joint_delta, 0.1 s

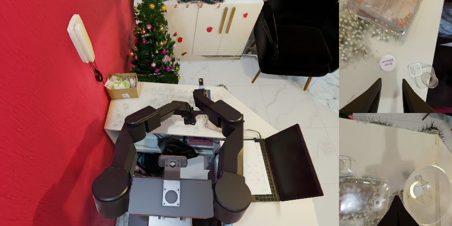R joints -72 12 102 -45 -85 -40 47, 661 -195 72, 43 -28 -86, -4 -95 30, 0. L joints 62 2 -84 45 58 -36 -50, 492 -127 46, 0 -41 -91, -100 -9 4, 29. Camera -93 6 1211, 48 1 -88, 4 -100 1

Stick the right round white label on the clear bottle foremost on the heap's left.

R500498501499501499501500 L505547495391459438598493
